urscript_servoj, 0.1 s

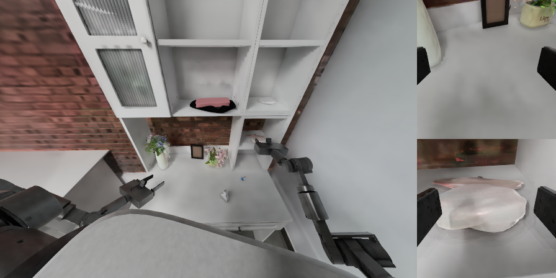R joints 141 -83 -112 -73 9 45 14, 789 -197 293, 95 18 -26, 19 -98 -1, 77. L joints -75 -18 166 -123 86 63 -125, 398 443 142, 91 -24 -35, -26 -97 0, 94. Torso joints 273. Base. Head 14 37. Camera 54 14 803, 77 20 -60, 25 -97 0
servoj([2.4611, -1.4509, -1.9625, -1.2767, 0.1632, 0.7826, 0.2519]) # right
rq_move(46) # right
servoj([-1.3165, -0.3111, 2.8944, -2.1389, 1.5081, 1.1041, -2.1901]) # left
rq_move(1) # left
set_torso([0.273])
set_base([0.000, 0.000, 0.0000])
set_head([0.2493, 0.6480])

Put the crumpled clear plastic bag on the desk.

servoj([2.4583, -1.3803, -2.0082, -1.2854, 0.3189, 0.7125, 0.1813]) # right
rq_move(13) # right
set_base([0.000, 0.000, 0.0001])
set_head([0.2471, 0.6478])
